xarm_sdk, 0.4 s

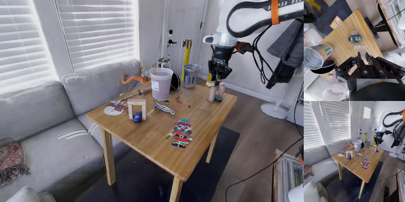R 470 -142 118, 1 0 -100, -78 63 -1, 24. Camera 339 587 433, 47 -71 -53, -83 -56 1
arm.set_servo_cartesian([470.0, -142.1, 117.7, -179.6, 0.7, -128.9])
arm.set_gripper_position(236)

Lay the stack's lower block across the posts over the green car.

arm.set_servo_cartesian([462.0, -182.8, 120.9, -179.8, 0.3, -122.9])
arm.set_gripper_position(1)
